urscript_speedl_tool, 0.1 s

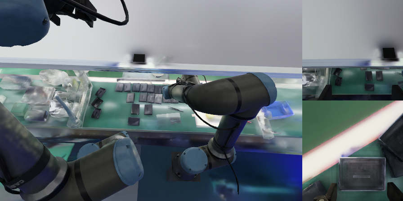R 262 985 666, 15 96 23, 84 0 -54, 74. L -208 282 406, 1 87 50, 100 2 -5, 88. Camera 1023, 1 87 49, 100 -1 0

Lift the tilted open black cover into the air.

speedl(in_tool([0.024, 0.001, 0.035, -0.02, -0.01, 0.03]), a=5) # right
rq_move(7) # right
speedl(in_tool([0.000, 0.000, 0.000, 0.00, 0.00, 0.00]), a=5) # left
rq_move(0) # left
